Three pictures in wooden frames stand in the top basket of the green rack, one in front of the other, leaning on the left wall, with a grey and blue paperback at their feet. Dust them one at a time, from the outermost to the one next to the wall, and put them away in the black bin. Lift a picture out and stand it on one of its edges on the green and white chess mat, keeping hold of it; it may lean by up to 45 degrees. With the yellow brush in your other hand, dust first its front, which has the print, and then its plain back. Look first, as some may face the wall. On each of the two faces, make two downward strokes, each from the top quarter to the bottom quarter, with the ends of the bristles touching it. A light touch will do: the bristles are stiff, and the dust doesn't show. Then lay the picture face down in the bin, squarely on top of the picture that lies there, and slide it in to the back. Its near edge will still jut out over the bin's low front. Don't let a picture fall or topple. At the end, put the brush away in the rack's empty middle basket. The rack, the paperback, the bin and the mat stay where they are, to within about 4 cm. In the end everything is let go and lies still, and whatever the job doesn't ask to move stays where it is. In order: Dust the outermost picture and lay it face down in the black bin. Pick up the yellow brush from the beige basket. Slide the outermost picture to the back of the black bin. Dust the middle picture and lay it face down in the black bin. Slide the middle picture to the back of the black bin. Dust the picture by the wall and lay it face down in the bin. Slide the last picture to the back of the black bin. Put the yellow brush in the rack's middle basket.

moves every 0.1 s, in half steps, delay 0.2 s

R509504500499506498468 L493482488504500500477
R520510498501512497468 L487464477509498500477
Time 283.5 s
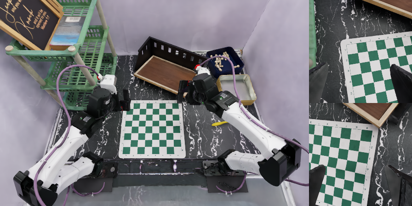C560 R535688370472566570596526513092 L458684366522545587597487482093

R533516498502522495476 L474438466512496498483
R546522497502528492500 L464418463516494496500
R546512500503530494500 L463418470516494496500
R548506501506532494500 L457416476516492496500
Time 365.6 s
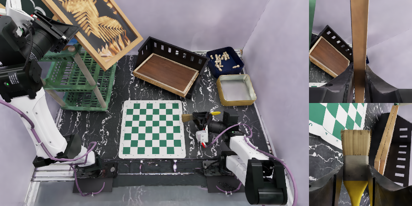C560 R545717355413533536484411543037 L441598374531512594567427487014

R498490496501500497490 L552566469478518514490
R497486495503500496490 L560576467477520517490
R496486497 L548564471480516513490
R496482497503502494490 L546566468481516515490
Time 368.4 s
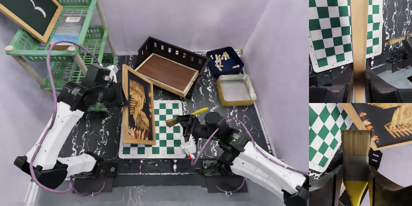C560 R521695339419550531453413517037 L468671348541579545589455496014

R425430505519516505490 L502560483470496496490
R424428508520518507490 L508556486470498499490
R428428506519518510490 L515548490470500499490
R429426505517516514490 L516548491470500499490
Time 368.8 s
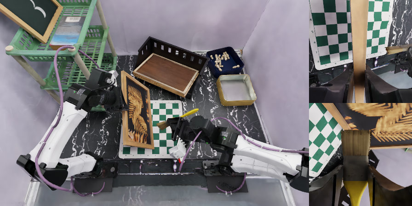C560 R511694336423555532446417513037 L467677349539582542590457501014

R440430508515516515490 L513546486470500499490
R445434508513514516490 L510538481471500498490
R451440507510512515490 L508534477473500497490
R463444507509510516490 L506532474475500496490
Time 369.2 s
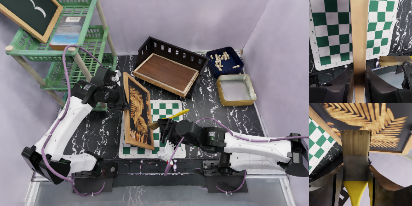C560 R501690335426556537443418508037 L468681352537585538591459503014

R467446507507510517490 L506530474475500496490
R471448505505508518490 L505530472475500496490
R467448502504506516490 L505532472473500497490
R466450501504506516490 L505534472473500497490
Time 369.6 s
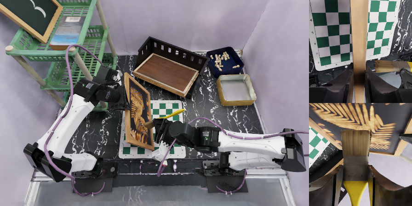C560 R498689335426556538442419507037 L469682352536585537591459504014

R467450502504506516490 L507534471473500497490
R469454501503506514490 L504534470471500498490
R473456501503506514490 L504534470471500498490
R479456503504506516490 L503532469472500499490
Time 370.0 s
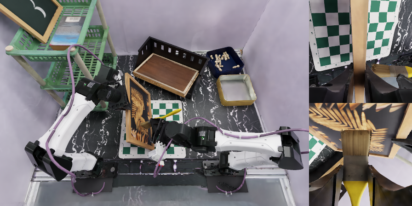C560 R495688334427556538442419507037 L469683353537586536591459504014

R485458502504506516490 L502530467474500498490
R489460504503506514490 L499528466474500498490
R489460504502506515490 L499528464475500500490
R488460502502506515490 L499526464477500499490
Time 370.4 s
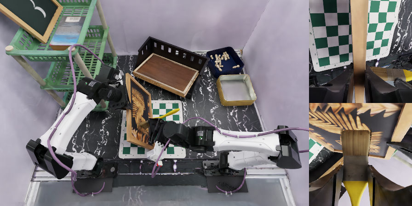C560 R493688334427556538442419506037 L470684353537586535591459505014

R488464502503506514490 L497522465479500500490
R492472502502504512490 L495516471484500500490
R495484503502504508490 L496508480489500501490
R499492503 L495506482491500500490
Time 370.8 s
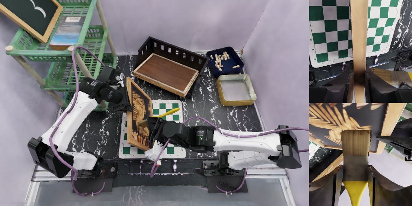C560 R492683334424551540446416506037 L470686351538588529591459508014

L495506482491500500490
L495506482492500502490
L496506484492500502490
L496506484492500502490
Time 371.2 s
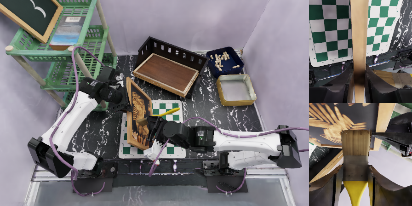C560 R492683335424550542448415507037 L470686351538588529590458508014

L497506486495500503490
L497504490
L497504495
L495504498
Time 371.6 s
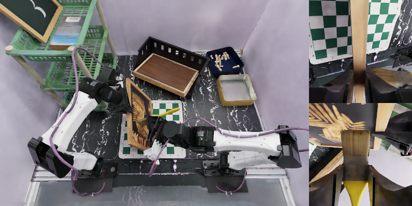C560 R492683334424550542448415507037 L470686350539588526590458510014

L494504501
L495504503
L495504503
L496502505
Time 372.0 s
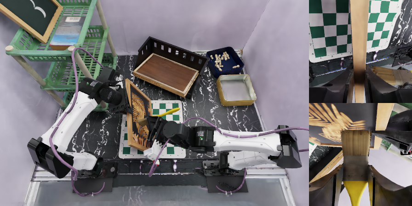C560 R491683335424550542448415506037 L470686349539589526590458510014

L495504503
L495502503
L496502505
L496502505
L497502504
L497502504
L497502504
L497502504
R481506511507504501490 L499504503
R461512520514508504490 L499508503
R452512504515504506490 L499508503
R454508482513500507490 L499506503
R477502479510500510490 L499506503
R495506487508502514490 L500506504
R512542493504500511490 L502506504
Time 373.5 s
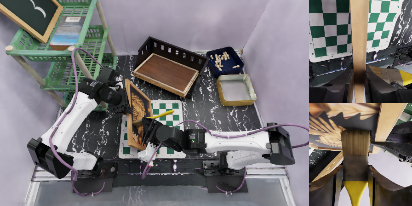C560 R486684333424546545449414503037 L470687349538589526590458510014

R526570490501500511490 L502506504
R527570492 L505504504
R533576489 L505504504
R533574489498500505490 L505504504
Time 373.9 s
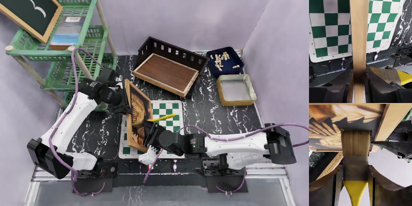C560 R489691332422542547453412501037 L469687349537589526591459510014

R534576488 L505504504
R538584486498498508490 L506502503
R535578485497498515490 L506502503
R539584483497498515490 L506502503
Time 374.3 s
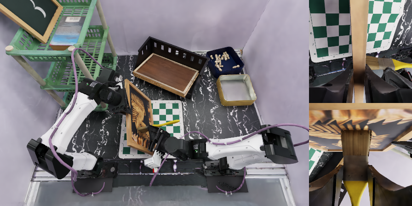C560 R493700331422541547454411501037 L469687349537589526591459511014

R539590483496500514490 L506502503
R530572488495500512490 L506502503
R532580487494498501490 L506502503
R538594486492494490490 L508502502
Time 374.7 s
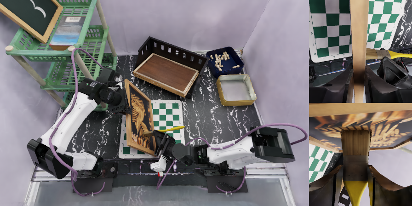C560 R498709330419533549462408500037 L469687349536589527591460511014

R535588485494494485490 L508502502
R543564490493492483490 L508502502
R546528493492490486490 L508502502
R532492512493490488490 L508502502
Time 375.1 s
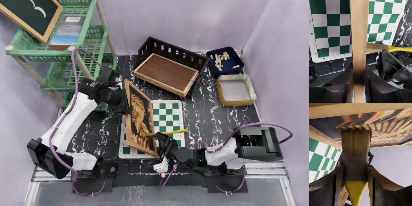C560 R502717330420534550461408501037 L469687349536589527591460510015

R522472536495496487490 L508502502
R511472553497500479490 L508502502
R502490540499498473490 L508502502
R493490536499494473490 L508502502
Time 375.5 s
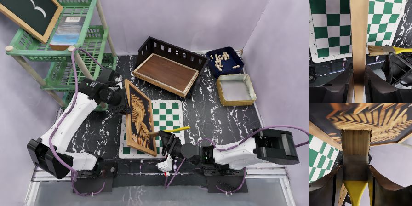C560 R503707334418532548464407503037 L469687349536589527591460510015

R492488539497492474490 L508502502
R489476550498494476490 L508502502
R491478542499496482490 L508502502
R484476536499494482490 L508502502
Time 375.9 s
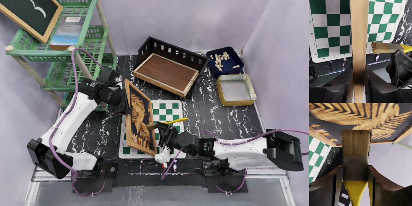C560 R501701340420538547459409503037 L469687349536589527591460510015

R477482538498494480490 L508502502
R470476549497496479490 L508502502
R479486544498498483490 L508502502
R474490540498496483490 L508502502
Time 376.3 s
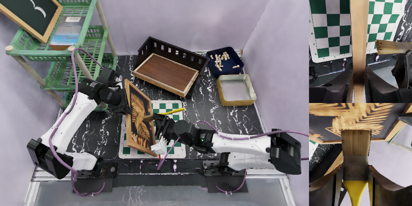C560 R495690348421539547457410502037 L469687349536589527591460510015

R472494541497496481490 L508502502
R459484550497496481490 L508502502
R468486545498498483490 L508502502
R471496539498500488490 L508502502
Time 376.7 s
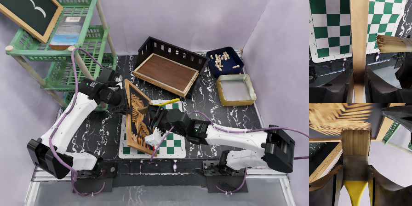C560 R488684354421541546454411502037 L469687349536589527591460510015

R474512532497502486490 L508502502
R473524508498500488490 L508502502
R474524487500496491490 L508502502
R492530482501496497490 L508502502
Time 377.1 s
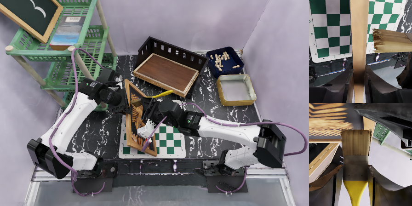C560 R483681357422543546452412502037 L469687349536589527591460510015

R503534485504498503490 L508502502
R517560486 L508502502
R531586481502496504490 L508502502
R529582482 L508502502
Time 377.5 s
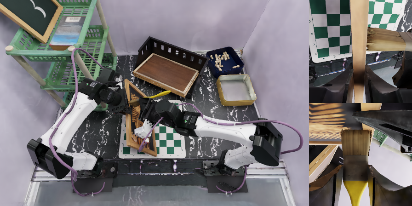C560 R483684356422540547454411500037 L469687349536589527591460510015

R532582483 L508502502
R530562488504496507490 L508502502
R530558488504496507490 L508502502
R538570486502496508490 L508502502
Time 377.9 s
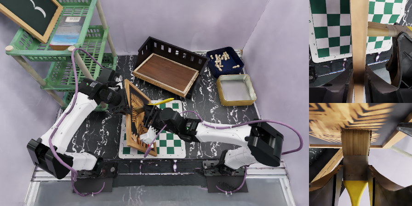C560 R487694355422541547453412501037 L469687349536589527591460511015

R538572486504496511490 L508500502
R542584486501498513490 L508500502
R543594487499498510490 L511500503
R535580490495498507490 L509500504
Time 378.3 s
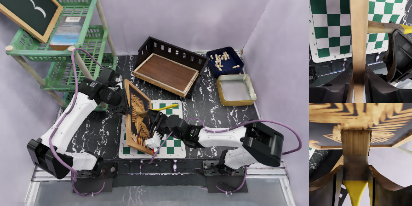C560 R493704352420537547457410498037 L469687349536589527591460511015

R537590489491498500490 L511500503
R540602482484496493490 L511500503
R534590483485496490490 L511500503
R541564484485494481490 L511500503
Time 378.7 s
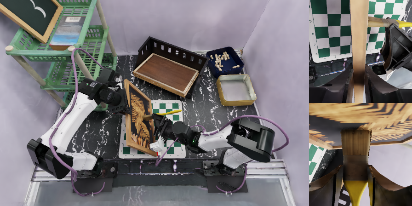C560 R497713352419532550462408498037 L469687349536590527591461511015

R545530486487494477490 L511500503
R553496489487494473490 L511488503
R559472495492494468490 L508478502
R561466503493496463490 L508466502
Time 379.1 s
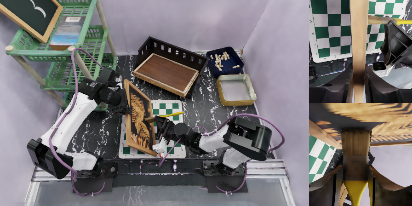C560 R500713351419536547459409500037 L469687349536590527591461511015

R566472504492498461490 L506442485501502490490
R576488501490500457490 L503416469503502485490
R584518495488502458490 L500398450506502478490
R583532493489502463490 L501382440511500471490
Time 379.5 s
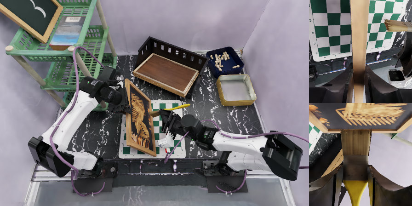C560 R507697353422539548454411498037 L468686348534591524592463511014

R570540494489502467490 L509378442517500465490
R568540494490502474490 L516370443521500459490
R564532496492504482490 L524368444521500456490
R557526496495504487490 L527378453519502455490
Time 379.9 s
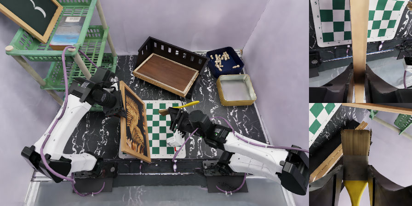C560 R519697353429549550444417502037 L464676338536590525592461510014

R562532496494504489490 L527382453517502456490
R567548493494506489490 L525386454516502455490
R576564492491508489490 L526402468537538472490
R577574490490508490490 L528416480561578491490
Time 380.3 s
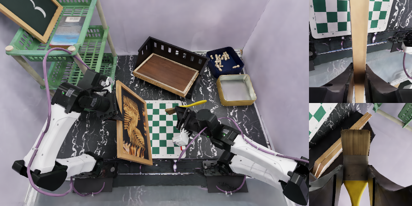C560 R525694354430547554445416502037 L464668332541587528589455509014

R568574490488504491490 L529428491583612509490
R560574489487504493490 L527438503593628519490
R548570487488500495490 L522446515600632524490
R539564483486498496490 L517448523606632526490
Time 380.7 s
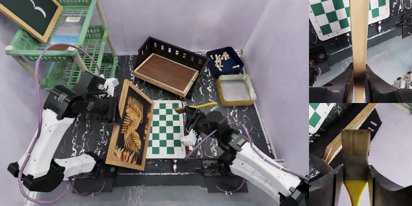C560 R538697355434545560447415505037 L465664326546585526583469454014

R529556482485496497490 L516446525609634527490
R522548481485496497490 L518442529609634524490
R509542479484492500490 L518440529609634524490
R501538477483490498490 L518440529608634522490
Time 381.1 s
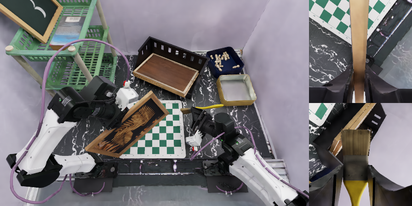C560 R542698354434543561449414506037 L465665326545586525542504409014

R491530475483488498490 L521442530608634522490
R484518475484486500490 L526442531607634523490
R472500474485484502490 L529440532606634522490
R460482474486482503490 L535436531606636522490
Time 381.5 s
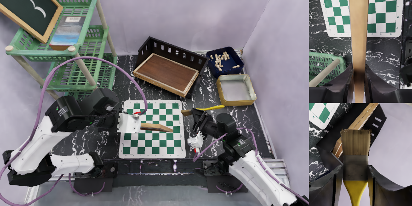C560 R542699352431545557450414507037 L464665326544586526463544418014

R445476471484478504490 L540446535575602507490
R439482472481478503490 L545456537546568493490
R435486474480478502490 L553474542515542485490
R433486473480478502490 L554492543497528481490
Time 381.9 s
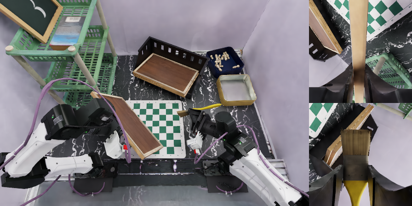C560 R534692348424544549451413503037 L463665327544586526425551457014

R429482475483478502490 L563506543483526482490
R426480477485478502490 L563516540476526481490
R425476480488478502490 L563516536476524481490
R421474482489478504490 L560518533476522481490
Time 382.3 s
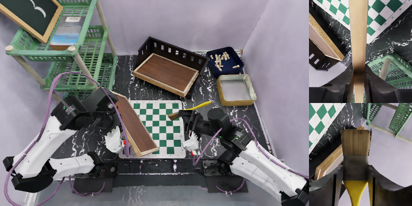C560 R523688344418546534451413502037 L465673334538592513419540456014

R427474483491480505490 L556512526480518481490
R433476482492482507490 L553504521485512481490
R446482484494484506490 L546496518491508480490
R456484486494486506490 L542488513493504479490
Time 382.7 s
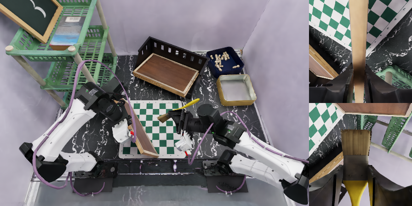C560 R512684341415548523451413500037 L469682338533594497415528456014

R461486487494488506490 L536486512496502480490
R464490488493488504490 L537490514494502481490
R468494488493490504490 L538494515492502482490
R472496490495490503490 L538496515492502482490
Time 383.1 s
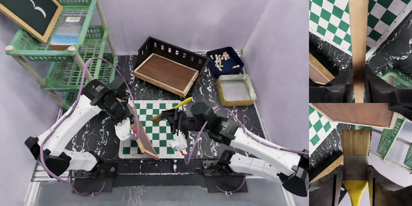C560 R506682339413547518452412498037 L470683339533594495414527456014

R475498491495492503490 L538498515490502482490
R475498491494492501490 L538500515491502484490
R475498491494492501490 L539504517491502484490
R479498491494492501490 L538506515491500484490
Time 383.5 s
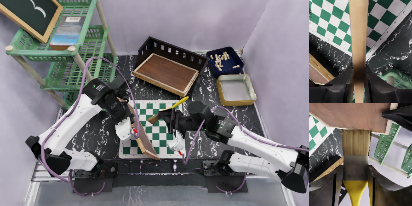C560 R503681339413546515453412497037 L470683339532594493414526456014

R484502493494494501490 L536506516491500484490
R490504494494494501490 L536506516491500484490
R492506493494496501490 L536506516491500484490
R493504495494496501490 L536506516491500484490
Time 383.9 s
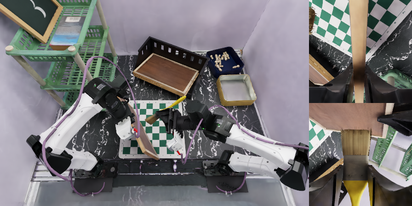C560 R501680338412546513453412497037 L470683339532594493414526456014

R494506497 L536506516493500483490
R494504497 L536506516493500483490
R496502497 L536506516493500483490
L536506516493500483490
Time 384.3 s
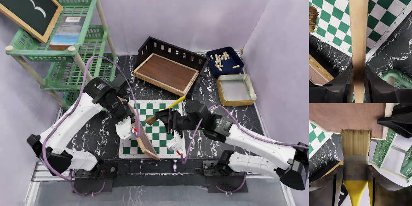C560 R500681338412546511453412498037 L470683339532594493414526456014

L536506516493500483490
L536506516493500483490
L536506516493500483490
L536506516493500483490
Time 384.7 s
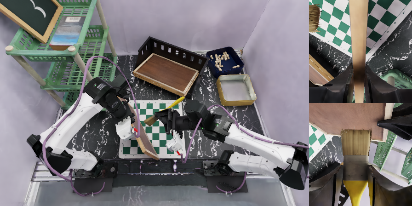C560 R500680337412546510454411499037 L470683339532594493414526456014

L536506516493500483490
R471502505499504507490 L529506511493500488490
R441506505499510514490 L521506509495500491490
R417510507497514520490 L515506506496500493490
R430508486499510519490 L515506506496500493490
R458502470501506518490 L515506506496500493490
R491508475504506516490 L516508507496500493490
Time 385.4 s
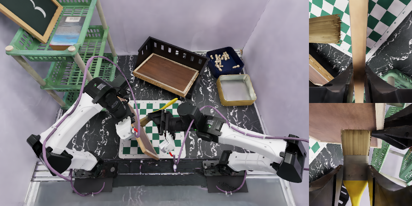C560 R489681336409541510459409500037 L470683339532594493414526456014

R502516478505500518490 L518508508496500493490
R510542476507496517490 L518506508496500493490
R519568473505494513490 L518508508496500493490
R520568475502494508490 L516508509496498493490
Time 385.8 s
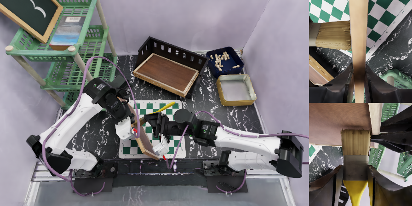C560 R489683335406532515467405499037 L470683339532595493414526456014

R525580475500494504490 L517508511496498493490
R527582474501494506490 L517508511496498493490
R526580477502494504490 L517508511496498493490
R529582475500494509490 L517506511496498493490
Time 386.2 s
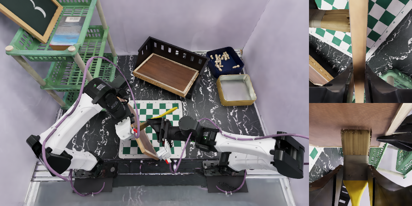C560 R492692333405527515472404497037 L470683339532595493414525456014

R526568477503496519490 L517506511496498493490
R529582475498496517490 L517506511495498491490
R533596473493496508490 L517506511495498491490
R530586472491494505490 L519506510495498491490
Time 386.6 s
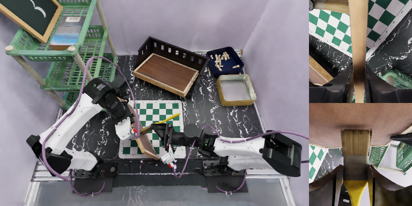C560 R496701332404521517478403496037 L470683339531595493414525456014

R529586470486492496490 L521506509495500491490
R531594469482490485490 L521504509497500490490
R533606465479490475490 L521504509495498491490
R532598466480488472490 L521504509495498491490
